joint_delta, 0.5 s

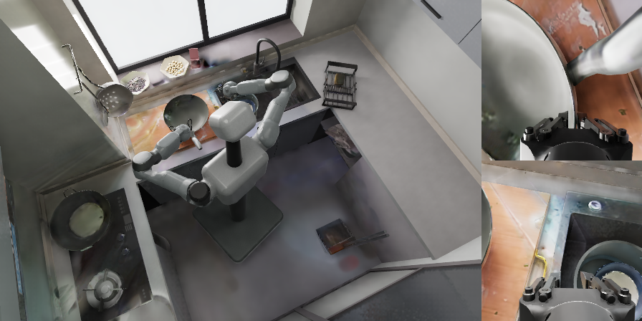R joints 49 24 -106 99 134 -25 42, 537 -409 105, 40 -13 -91, -18 -98 6, 33. L joints 156 69 -95 -89 7 32 38, 566 -25 69, 48 -21 -85, -58 65 -49, 14. Camera -395 335 1776, 28 -27 -92, -69 -72 0

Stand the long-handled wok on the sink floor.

R527493504515504471518501 L478481498457499515515516
